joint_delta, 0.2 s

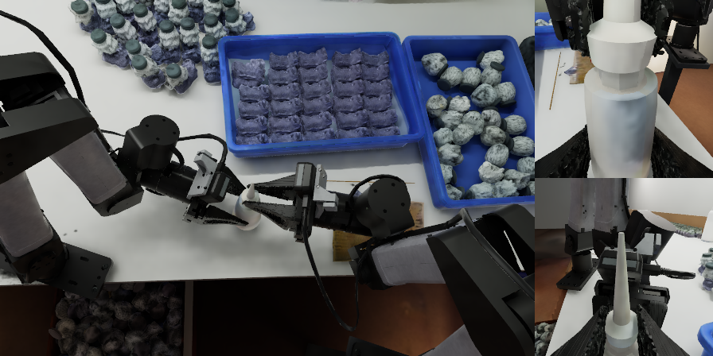R joints 39 108 24 85 -60 2, 178 21 136, -15 99 -1, 99 15 -1, 24. L joints -33 106 14 67 55 19, 175 30 61, -1 -98 -22, -100 0 3, 45. Camera -3 -3 700, 36 2 -93, 30 -95 9

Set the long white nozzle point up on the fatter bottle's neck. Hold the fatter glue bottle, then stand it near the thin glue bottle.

R502503497492506500476 L498501500510500499455
